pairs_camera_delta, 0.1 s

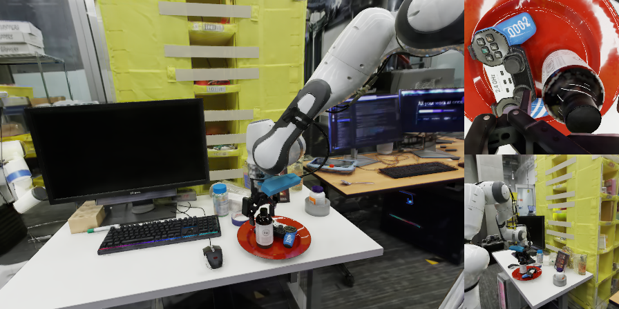R 104 226 780, 7 96 25, -81 20 -55, 88. Camera 521, -6 -96 -26

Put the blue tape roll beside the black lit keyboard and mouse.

position x=+2 y=+6 z=+2 rotation rx=+0.2 ry=-0.2 rz=+0.4 grip=+1
